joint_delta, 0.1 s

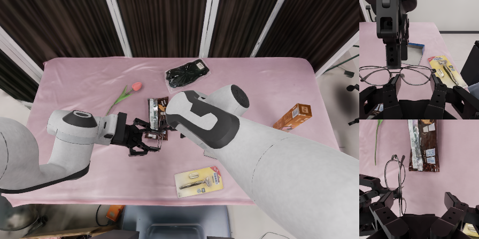R joints 9 7 15 -137 54 144 -67, 451 25 154, -3 54 -84, 1 -84 -54, 85. L joints 43 10 -40 -146 -72 119 104, 416 82 156, 2 -89 -46, -100 -3 1, 50. Camera 197 -8 866, 40 1 -92, 6 -100 2

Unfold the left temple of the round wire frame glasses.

R500500500500500500500474 L500500500500500500500460
